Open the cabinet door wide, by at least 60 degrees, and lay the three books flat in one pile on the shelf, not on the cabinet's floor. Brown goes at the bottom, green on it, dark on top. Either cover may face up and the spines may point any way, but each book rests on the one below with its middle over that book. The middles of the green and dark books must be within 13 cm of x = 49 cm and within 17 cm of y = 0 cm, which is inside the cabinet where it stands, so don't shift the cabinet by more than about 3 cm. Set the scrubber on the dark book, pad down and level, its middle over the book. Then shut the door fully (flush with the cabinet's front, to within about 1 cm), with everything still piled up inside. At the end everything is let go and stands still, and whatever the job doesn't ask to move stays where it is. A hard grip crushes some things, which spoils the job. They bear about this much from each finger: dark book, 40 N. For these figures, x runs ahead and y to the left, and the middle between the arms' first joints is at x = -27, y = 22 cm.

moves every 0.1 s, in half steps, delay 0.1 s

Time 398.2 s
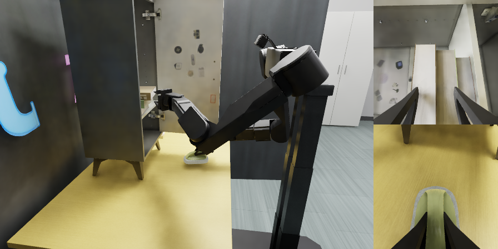C520 R515657559419557491489499599020e629613554 L460572556431500572499600499049e516577446

L445502493
L450502491
L460500489
L464500489
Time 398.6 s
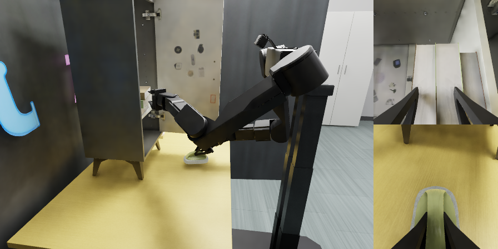C520 R515657559419557491489499599020e629613554 L455572556431500573500600499049e515574448

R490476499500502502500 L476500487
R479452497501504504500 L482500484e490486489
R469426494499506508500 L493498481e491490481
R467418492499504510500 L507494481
